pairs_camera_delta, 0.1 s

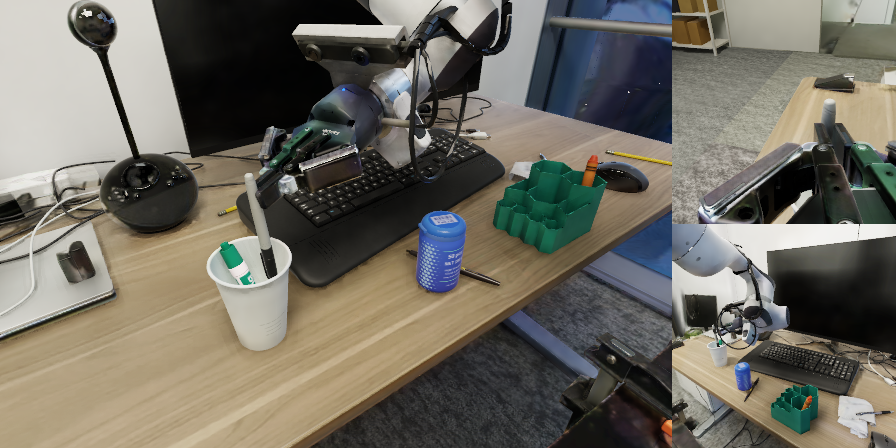R -71 -31 397, -60 62 -50, -78 -30 56, 10. Camera 368, -4 -84 -54

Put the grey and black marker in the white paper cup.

position x=-7 y=+20 z=+22 rotation rx=-0.6 ry=-1.0 rz=+1.0 grip=-10
